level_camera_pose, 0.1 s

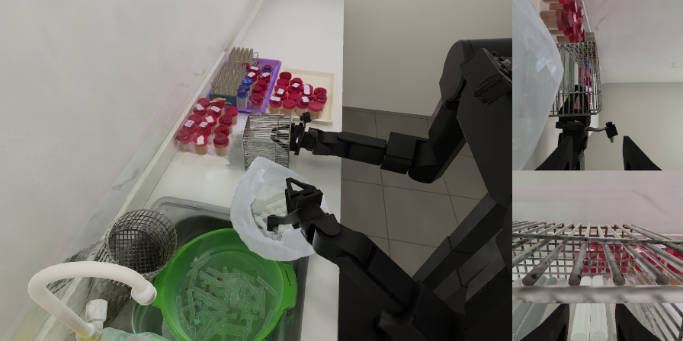R 62 651 785, -98 -10 15, 16 0 99, 32. L 84 577 491, -40 8 91, 1 -100 9, 34. Camera 749, 0 73 69, 100 0 0
R515663446402490515516500599032 L521644373460508591501400509034

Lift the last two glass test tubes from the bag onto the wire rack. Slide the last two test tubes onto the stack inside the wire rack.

R516662446402490515516500599034 L521644373460508591500400509035
